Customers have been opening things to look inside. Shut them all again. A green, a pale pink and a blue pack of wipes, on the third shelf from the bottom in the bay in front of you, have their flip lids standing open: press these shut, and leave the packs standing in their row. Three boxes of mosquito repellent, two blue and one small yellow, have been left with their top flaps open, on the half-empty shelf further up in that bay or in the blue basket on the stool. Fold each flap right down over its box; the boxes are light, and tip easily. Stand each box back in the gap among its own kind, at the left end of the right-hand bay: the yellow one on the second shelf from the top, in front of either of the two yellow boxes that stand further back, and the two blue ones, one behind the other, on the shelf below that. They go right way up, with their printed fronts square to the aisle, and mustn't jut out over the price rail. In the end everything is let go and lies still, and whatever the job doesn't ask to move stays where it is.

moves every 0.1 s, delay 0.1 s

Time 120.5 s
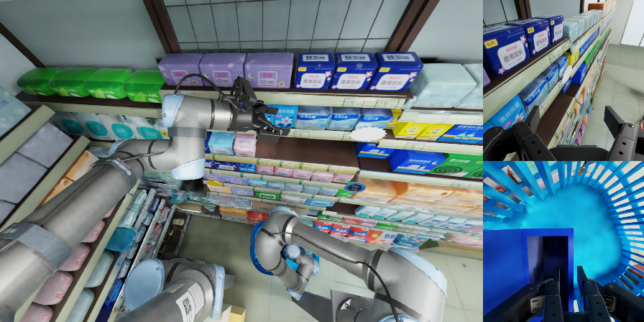C556 R548858284504600506583500444025 L527598345589541522524500403085

R501503499
R501504498
R501504499
R501503499
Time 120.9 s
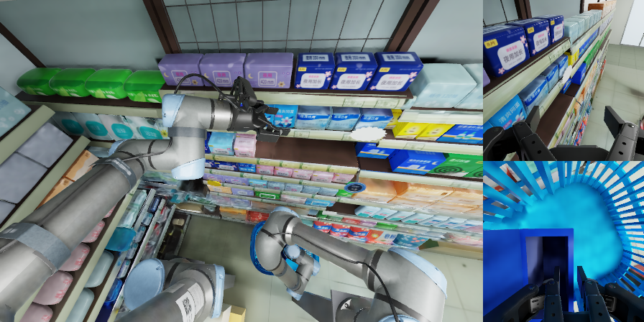C556 R548859284504600506583500444025 L527598345589541522524500403085

R501501499
R502500498
R501500499
hold
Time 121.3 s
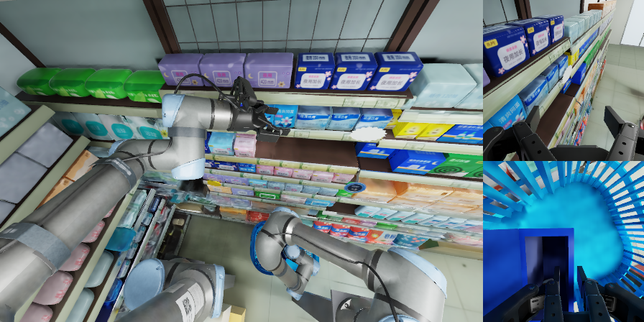C556 R549860284504600506583500444025 L527598345589541522524500403085

hold
hold
R500500500500500501475
R500500500500500501475
R500500500500500501476
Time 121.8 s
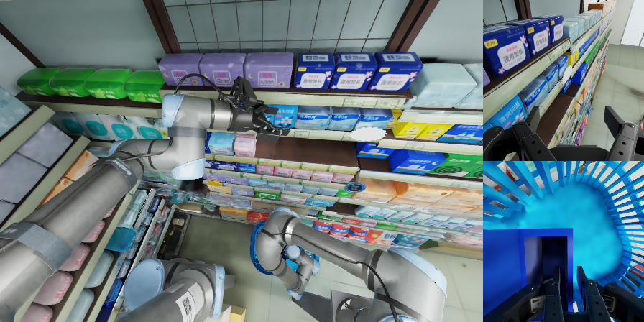C556 R549860284504600506583500444016 L527598345589541522524500403085

R500500500500500500492
R500500500500500500493
R500500500500500500493
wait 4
R500476502
R501453504
R501433509
